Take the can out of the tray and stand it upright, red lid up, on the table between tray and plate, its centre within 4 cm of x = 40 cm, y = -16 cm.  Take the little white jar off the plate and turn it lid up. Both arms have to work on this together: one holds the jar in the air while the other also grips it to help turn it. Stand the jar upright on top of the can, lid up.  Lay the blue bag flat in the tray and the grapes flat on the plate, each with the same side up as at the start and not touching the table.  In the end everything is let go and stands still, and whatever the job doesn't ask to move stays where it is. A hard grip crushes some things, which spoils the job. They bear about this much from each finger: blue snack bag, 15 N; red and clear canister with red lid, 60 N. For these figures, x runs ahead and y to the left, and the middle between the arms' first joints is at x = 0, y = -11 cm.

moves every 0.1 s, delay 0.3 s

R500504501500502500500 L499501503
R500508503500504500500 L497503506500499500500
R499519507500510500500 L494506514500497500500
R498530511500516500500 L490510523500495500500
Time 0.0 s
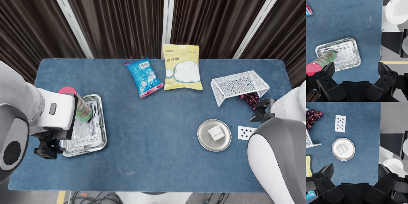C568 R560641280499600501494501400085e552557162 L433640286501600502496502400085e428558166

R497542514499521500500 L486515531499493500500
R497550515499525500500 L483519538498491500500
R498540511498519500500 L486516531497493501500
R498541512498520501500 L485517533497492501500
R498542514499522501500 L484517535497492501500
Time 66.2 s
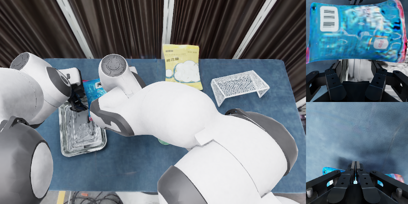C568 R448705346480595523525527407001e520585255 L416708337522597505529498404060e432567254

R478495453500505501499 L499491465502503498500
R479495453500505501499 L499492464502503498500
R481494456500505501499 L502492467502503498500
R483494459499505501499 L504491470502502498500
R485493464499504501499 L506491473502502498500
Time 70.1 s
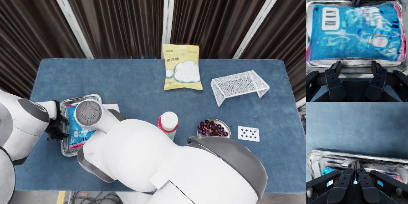C568 R433714318480595525518528406001e508582243 L398714311523597505522500402060e424562247

R509452500499501499540 L480455495
R501447502498501498540 L474448498
R495445504497501498539 L471447500
R495455505497502498531 L477457498
R497465504497502498522 L483468496498498499500
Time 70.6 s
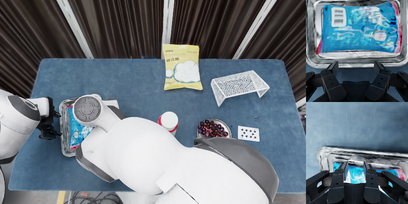C568 R432706320479594526517530406035e509579242 L393707313523597505520501402070e423561243

R504480501497502498513 L492482492497498500500
R509489499497502498505 L499491490497498500500
R511494497497502498500 L502496489497498500500
R512495496497502498500 L503497488497499500500
R512495496497502498500 L503497489497499500500
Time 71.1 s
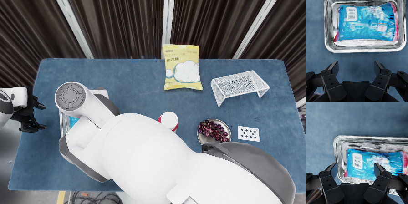C568 R427693323479594526518530406069e511576240 L385694316524597507520502402070e420557236

R510494497497502499500 L503497489497499500500
R508493497 L502496490
R506494497 L502496492
R504497496 L502497494
R503500496 L503498495
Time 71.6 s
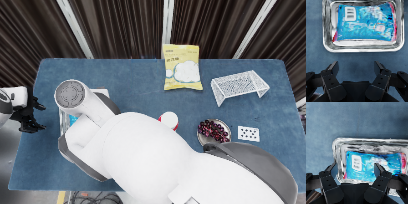C568 R429693323481595525516528405070e512575239 L385694315523597505521500402070e420557236

R502502496 L503499497
R501502498
hold
L500501502
R499499502 L499502502
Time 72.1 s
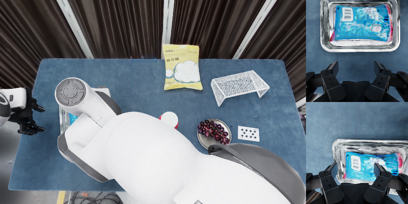C568 R430692322481595524516527405070e513574239 L385693313524597504521499402070e420556234

R498499502 L499502502
R498500501 L498502502
R498500501 L498502502
L498502502
L498502502
L498502502
L498502502
L498502502
L498502502
L499502502
L499501502
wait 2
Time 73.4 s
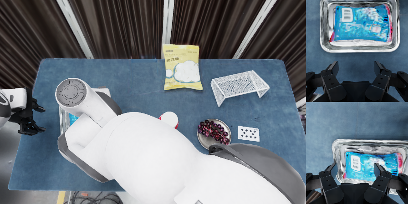C568 R430692322481595524516527405070e513574239 L385693313524597504521499402070e420556234

hold
hold
hold
hold
hold
